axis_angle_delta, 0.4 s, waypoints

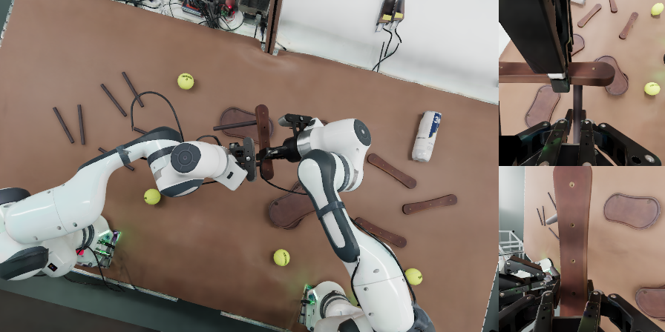R 466 -92 405, -28 58 -77, 28 -71 -64, 40. L 424 -38 388, 12 -36 -92, -93 -36 2, 14. Camera 367 -64 1436, 6 1 -100, 28 -96 1

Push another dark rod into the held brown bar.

right position: 0.2 2.2 0.2; rotation: -0.72 -0.59 0.36 0.5; gripper: 5.5
left position: 0.2 -0.1 0.1; rotation: 0.71 0.06 0.70 0.1; gripper: 0.0
